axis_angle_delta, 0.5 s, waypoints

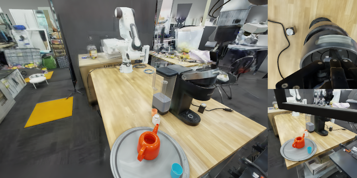R 475 102 371, -2 -2 -100, -9 100 -2, 0. Camera 204 675 531, 77 -40 -50, -45 -89 1

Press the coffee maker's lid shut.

position: -2.9 0.0 -5.1; rotation: 0.69 -0.54 -0.48 1.9; gripper: 0.0
